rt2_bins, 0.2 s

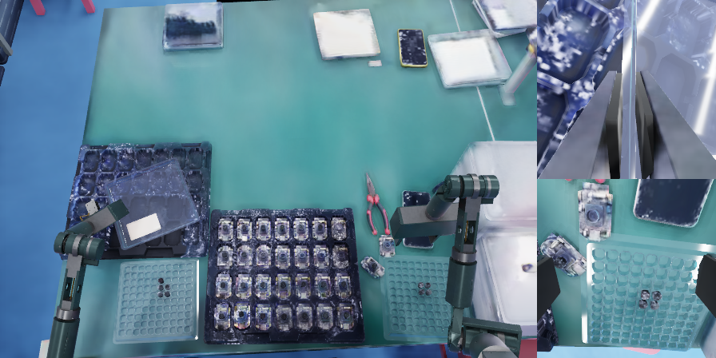R 426 -414 131, -1 1 -100, 3 -100 -1, 80. L 562 377 74, 59 -5 -81, 35 -88 31, 6. Camera 31 -48 1245, 46 -1 -89, -5 -100 -2

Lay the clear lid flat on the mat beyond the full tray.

0 128 128 128 128 128 128 0 128 129 134 128 127 128 255
